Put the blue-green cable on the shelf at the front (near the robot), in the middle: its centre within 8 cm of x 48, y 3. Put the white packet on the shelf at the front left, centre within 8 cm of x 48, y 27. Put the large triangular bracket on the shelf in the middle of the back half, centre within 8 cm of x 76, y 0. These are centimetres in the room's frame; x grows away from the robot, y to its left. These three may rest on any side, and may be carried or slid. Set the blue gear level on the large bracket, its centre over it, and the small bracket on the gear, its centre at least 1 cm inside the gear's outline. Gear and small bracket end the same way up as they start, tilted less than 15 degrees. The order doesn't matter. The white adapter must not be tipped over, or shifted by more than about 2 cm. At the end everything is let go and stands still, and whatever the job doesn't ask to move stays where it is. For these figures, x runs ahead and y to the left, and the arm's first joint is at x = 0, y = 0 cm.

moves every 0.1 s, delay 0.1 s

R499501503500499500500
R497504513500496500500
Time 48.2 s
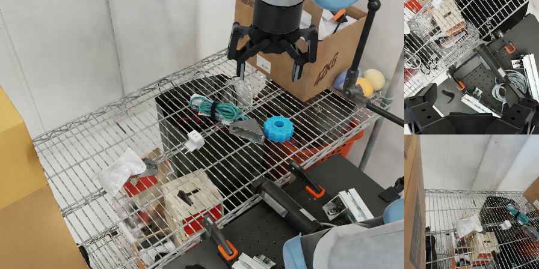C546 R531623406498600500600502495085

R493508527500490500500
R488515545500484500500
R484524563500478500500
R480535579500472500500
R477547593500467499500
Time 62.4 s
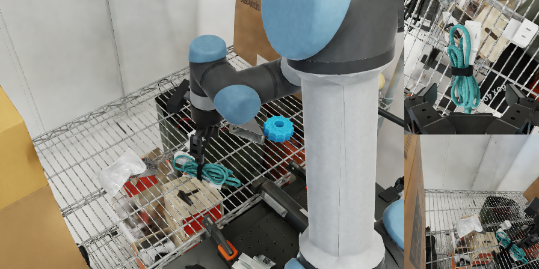C546 R505700434500600499540501591085

hold
hold
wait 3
R515505526500501498500
R553517581498504492500
R599531630495506488500
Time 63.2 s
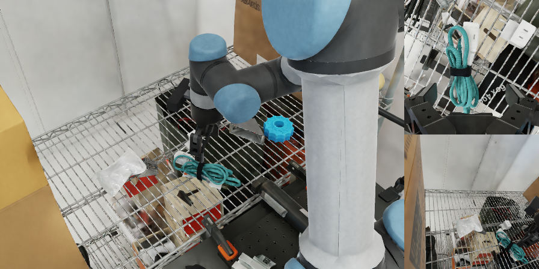C546 R506700436501600500541500591085

R593529618495506489500
R575524588495505491500
R571522571495504493500
R549516545496503495500
R535512530497502497500
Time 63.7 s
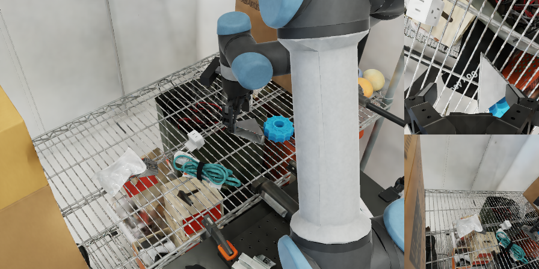C546 R529707466510599495545499589085

R522508517
R512505508
R506504503
R504503501
R502503500
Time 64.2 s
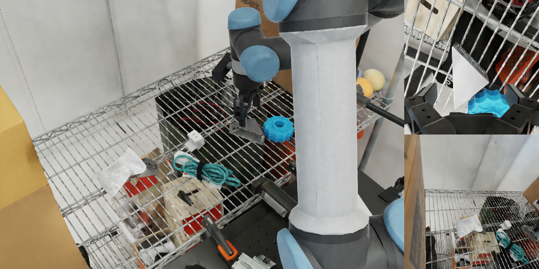C546 R536709472512599493547500588085

hold
hold
hold
hold
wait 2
R499505499501501500490
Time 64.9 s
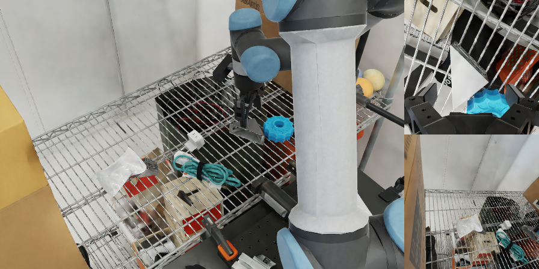C546 R536709472512599493547501588085

R500511498501502500490
R500515498500502500490
R500519498
R500522498
R500524498
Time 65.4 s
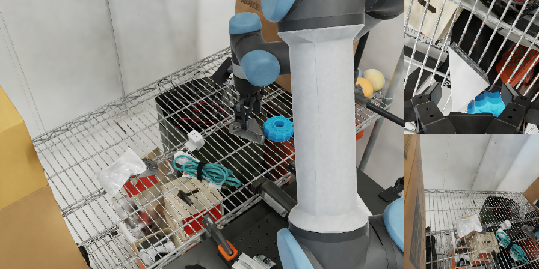C546 R536712472512599493548500588075

R500519498
R500516499
R500514499
R500511499
R500509499
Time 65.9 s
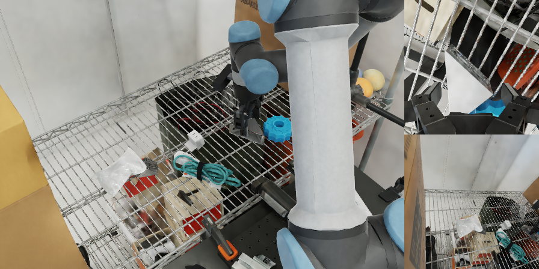C546 R536717472512599493548500588075

R500507499500501500460
R500504499500501500460
R500503499500500500460
hold
R500501499500500500460
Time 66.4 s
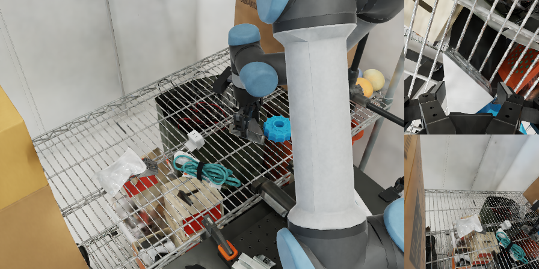C546 R536719472512599493549500587058

R500500499500500500460
R500498498500500500460
R499498498500500500460
R499498499
R499498499
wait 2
R499494499
R499489499
R499479500
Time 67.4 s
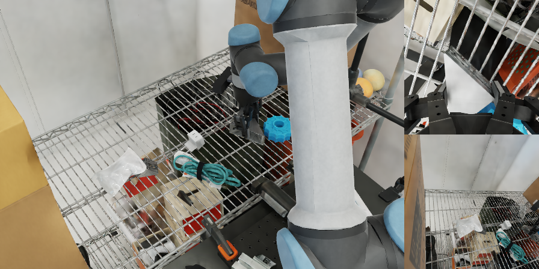C546 R536719471512599493549500587051

R499471500
R493466502
R487463503
R485468504
R485474504
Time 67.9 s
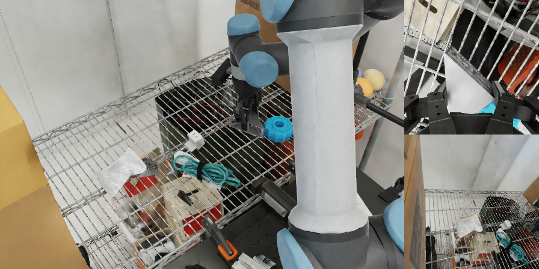C546 R535711471512599493549501587051

R488483504
R492489503
R495493503
R497496502
R498497502
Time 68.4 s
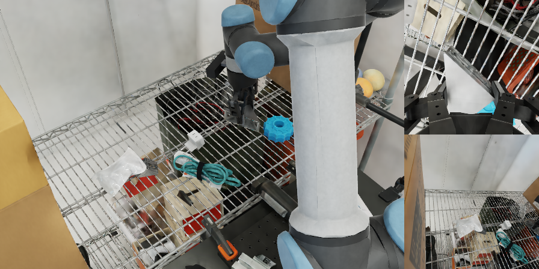C546 R532707472512599493549501587051

R499498502
R499498502
R500498501
hold
hold
hold
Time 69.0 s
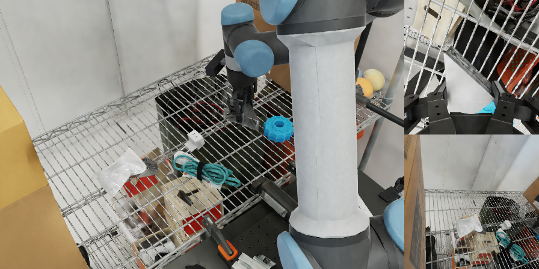C546 R532706472512599493549500587051

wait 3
R494502503
R476503513
R450506525
R419510535
R389514540
R367518537
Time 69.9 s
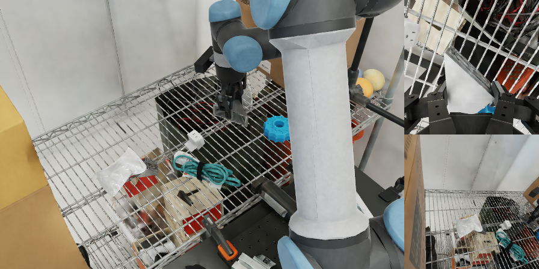C546 R525706476512599493549500587051

R391516527
R385518518
R387519508
R391519502
R409517497
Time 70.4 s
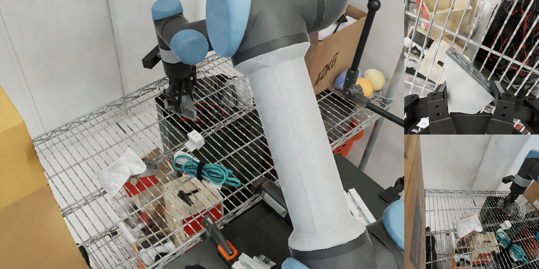C546 R487711487512599493549500587051

R437513496
R462509496
R480507497
R490505498
R496504499
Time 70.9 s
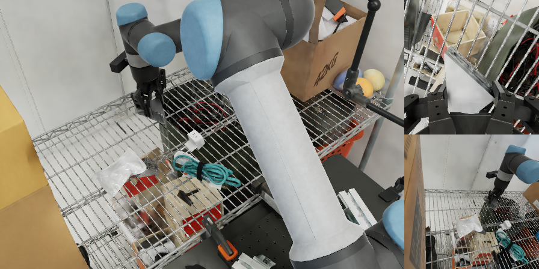C546 R468713486512599493549500587051

R500503499
R502501500
R504500500
R504499500
R503499500
